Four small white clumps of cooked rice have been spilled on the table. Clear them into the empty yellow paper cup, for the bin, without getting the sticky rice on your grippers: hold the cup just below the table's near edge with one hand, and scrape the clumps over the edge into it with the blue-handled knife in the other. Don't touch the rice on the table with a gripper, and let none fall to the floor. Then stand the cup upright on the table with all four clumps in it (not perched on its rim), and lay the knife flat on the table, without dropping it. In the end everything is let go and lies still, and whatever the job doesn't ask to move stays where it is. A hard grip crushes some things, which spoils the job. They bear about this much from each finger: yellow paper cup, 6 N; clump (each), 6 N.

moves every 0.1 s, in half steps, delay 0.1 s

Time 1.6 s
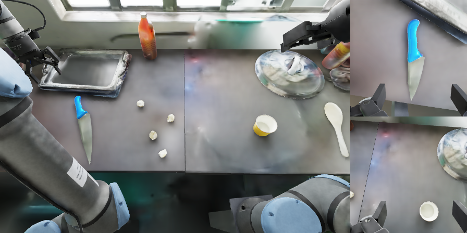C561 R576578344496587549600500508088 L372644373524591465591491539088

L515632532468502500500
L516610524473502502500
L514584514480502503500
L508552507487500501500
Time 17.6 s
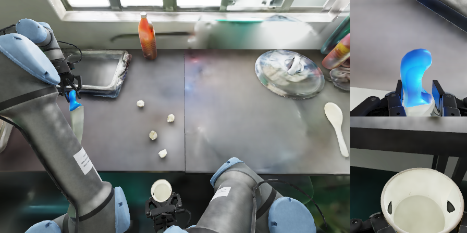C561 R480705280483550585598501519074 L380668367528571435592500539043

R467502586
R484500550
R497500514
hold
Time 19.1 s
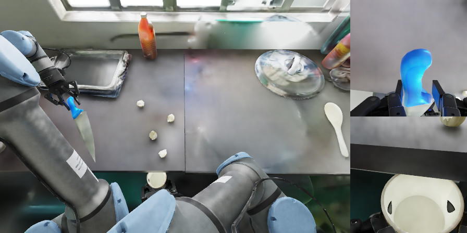C561 R476706290483550585598500519074 L385667354546575453579489560043

L542492433521458491490
L551494432523456492490
L557496433523456490490
L566498434523456492490
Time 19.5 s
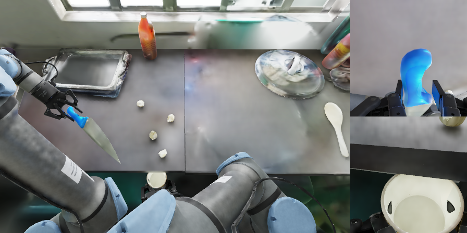C561 R476706290483550585598500519074 L394666342560577478560476577043

L568500439525456493490
L573504443525458493490
L572506449525460493490
L572508456523462492490
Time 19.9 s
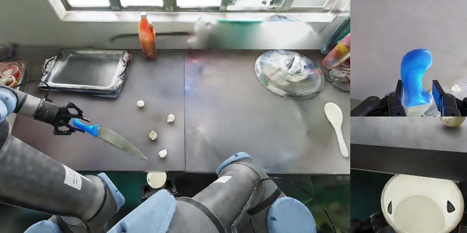C561 R476706290483550585598500519074 L407667331566575506536461585043

L569510463522464494490
L567510469522468494490
L560510475519472495490
L553510480517476496490
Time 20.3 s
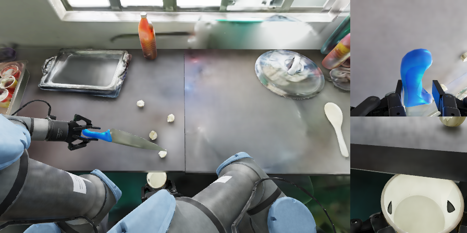C561 R476706290483550585598500519074 L420669325566569529517449584043

L542510487512480496490
L532506491510486497490
L517502496506492500490
L507500499
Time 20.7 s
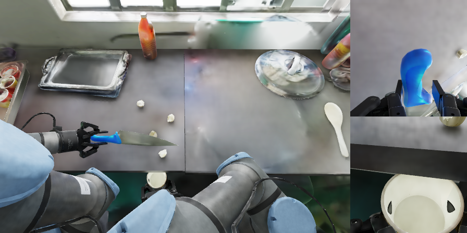C561 R476706290483550585598500519074 L426670322564566540508443582043

hold
hold
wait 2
L497508501501500503490
L497518501501500507490
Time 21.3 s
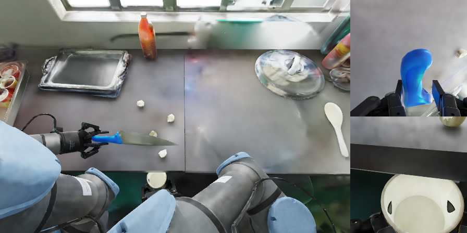C561 R476706290483550585598500519074 L426671323562567541508443582043

L497524501501500509490
L500524500501500509490
L501520496500500506490
L501518492500500506490
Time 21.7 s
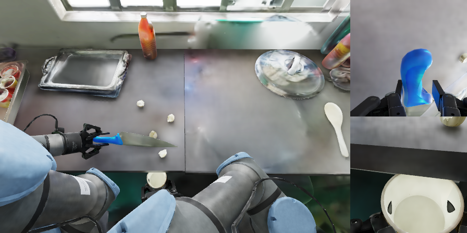C561 R476706290483550585598500519074 L426675323559570541511443581043

L502510486499502504490
L501504481499506502490
L506500485500514500490
L509500493500522500490
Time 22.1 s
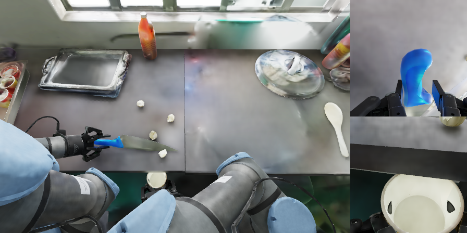C561 R476706290483550585598500519074 L427676320559571539514443581043

L509500499500526500490
L510500497500526500490
L503500488500518500490
L500500478500510500490
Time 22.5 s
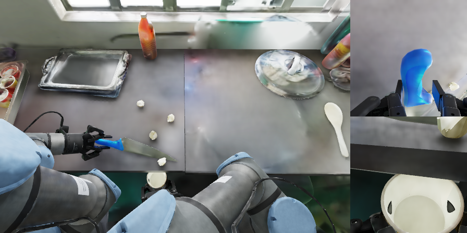C561 R476706290483550585598500519074 L428676319564571529527443578043

L494500472
L495500470
L494500472
L494500472
